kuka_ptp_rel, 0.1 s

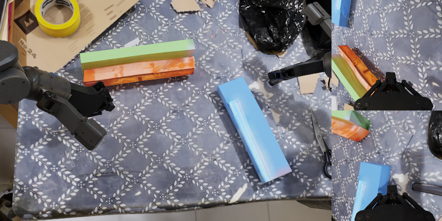R joints 81 50 -101 -46 68 43 62, 523 -340 72, 17 60 -78, 45 -75 -48, 0. L joints -89 44 109 -90 -13 -19 -40, 443 45 89, 7 -62 -78, -56 63 -54, 0. Camera 160 -1 883, 32 -9 -94, -4 -100 8

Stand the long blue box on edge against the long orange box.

R: PTP_REL {A1 -0.80, A2 -0.34, A3 0.04, A4 0.33, A5 0.29, A6 -0.58, A7 -0.43}
L: PTP_REL {A1 0.11, A2 -0.03, A3 -0.04, A4 0.08, A5 -1.21, A6 0.05, A7 -0.45}
